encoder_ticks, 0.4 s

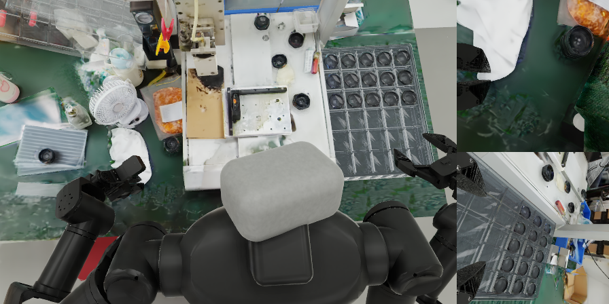R joints 33 -8 -60 -139 -2 42 78, 264 -445 223, 74 31 -60, 39 -92 1, 92. L joints 51 49 20 -133 -10 41 -56, 214 354 26, 15 -27 -95, -89 -46 -1, 9. Camera 63 69 1137, 21 -1 -98, -6 -100 0
2421,1960,1363,464,2030,2525,2937,92,2626,2604,2271,537,1931,2510,1415,9

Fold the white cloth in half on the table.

2421,1960,1363,464,2030,2525,2937,92,2743,2546,2318,426,1895,2527,1423,0
